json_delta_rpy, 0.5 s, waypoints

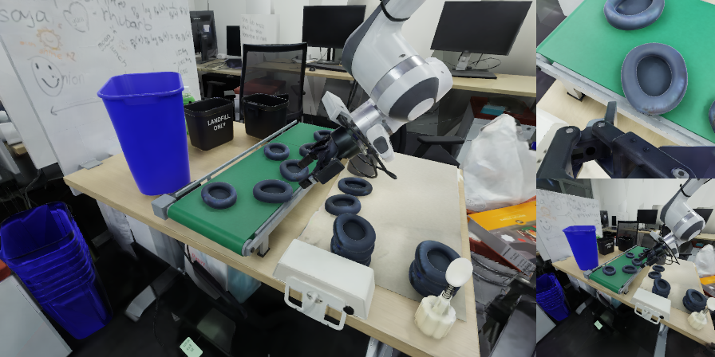R 604 128 135, 42 60 -68, 82 -58 0, 89. Camera 180 481 465, 72 -45 -53, -53 -85 0

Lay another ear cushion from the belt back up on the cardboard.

{"arm": {"position": {"x": 3.6, "y": 6.3, "z": 0.4}, "rotation": {"roll": -1.0, "pitch": 0.3, "yaw": -0.3}}}
